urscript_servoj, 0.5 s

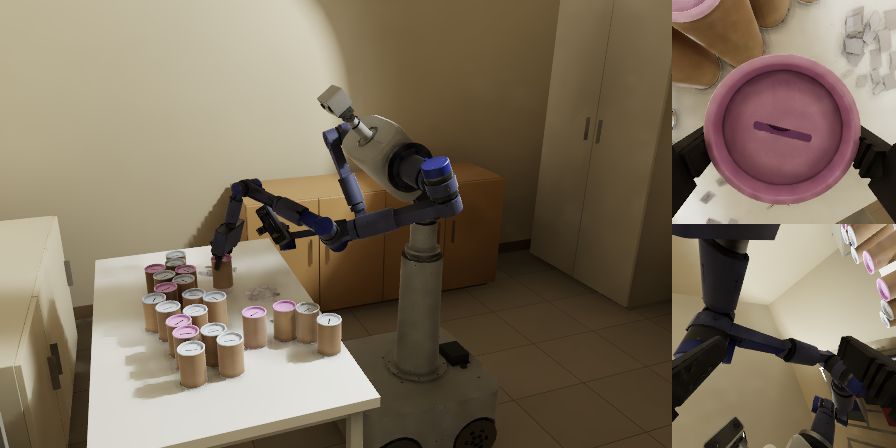R joints -61 110 92 -103 98 73 22, 567 -37 241, 41 82 40, -37 55 -75, 82. L joints -24 116 -35 -41 -37 86 -21, 729 -43 114, 23 -16 -96, -57 -82 1, 70. Base. Camera 988 1879 949, -31 -89 -34, -94 33 0
servoj([-1.0594, 1.9152, 1.6071, -1.7987, 1.7138, 1.2826, 0.3919]) # right
rq_move(0) # right
servoj([-0.4226, 2.0322, -0.6149, -0.7231, -0.6469, 1.5036, -0.3720]) # left
rq_move(36) # left
set_base([0.000, 0.000, 0.0000])

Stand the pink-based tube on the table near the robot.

servoj([-0.4136, 2.0581, -0.6029, -0.6630, -0.6423, 1.4537, -0.3704]) # left
rq_move(76) # left
